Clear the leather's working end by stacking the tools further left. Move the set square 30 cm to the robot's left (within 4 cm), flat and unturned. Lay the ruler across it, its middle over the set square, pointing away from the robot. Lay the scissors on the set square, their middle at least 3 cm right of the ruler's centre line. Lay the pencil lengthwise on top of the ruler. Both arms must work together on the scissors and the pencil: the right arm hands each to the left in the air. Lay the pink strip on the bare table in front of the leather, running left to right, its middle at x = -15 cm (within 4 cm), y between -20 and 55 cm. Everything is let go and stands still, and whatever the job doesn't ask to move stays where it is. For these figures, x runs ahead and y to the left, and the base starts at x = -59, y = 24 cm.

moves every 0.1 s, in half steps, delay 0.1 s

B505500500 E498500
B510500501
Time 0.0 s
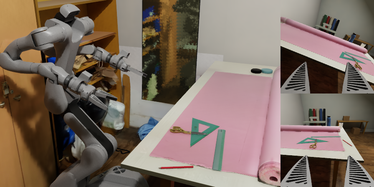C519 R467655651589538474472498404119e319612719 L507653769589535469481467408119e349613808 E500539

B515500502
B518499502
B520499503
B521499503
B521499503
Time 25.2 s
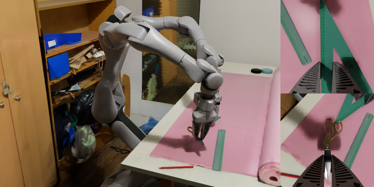C519 R572678600493597525596500527020e500564586 L600689679500600500422500563036e566559741 E500539

L555498645
L553500646
L549502635
L547506625e499506595
L539512600e496514575
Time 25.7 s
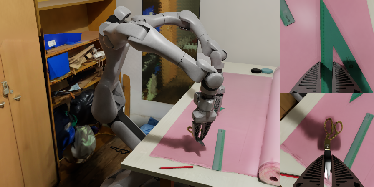C519 R572678600493597525596500527020e500564586 L613690715501600500422500563036e570555766 E500539

L523522585
L513524557
L507522533
L503518514
L499514506
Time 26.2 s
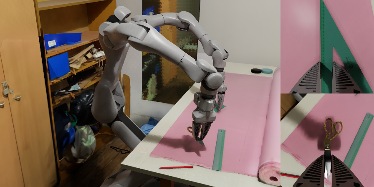C519 R572678600493597525596500527020e500564586 L618694729500600499422501562036e569558777 E500539

L498508502
L498506502
L498504502500500500521
L498504502500500500521
L498504502500500500519
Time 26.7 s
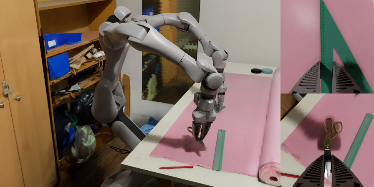C519 R572678600493597525596500527020e500564586 L618695730500600499421501562044e570558777 E500539

hold
hold
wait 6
L500492498
L500482498
L495458487496492501500
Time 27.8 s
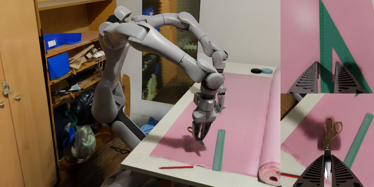C519 R572678600493597525596500527020e500564586 L618695730500600499422501562055e569558778 E500539

R500500502 L488440476492488502500
R505500513 L473432451486478503500
R507500523 L458432432480468504500
R513498548 L446438414475458506500
R518496570 L437442402471452507500
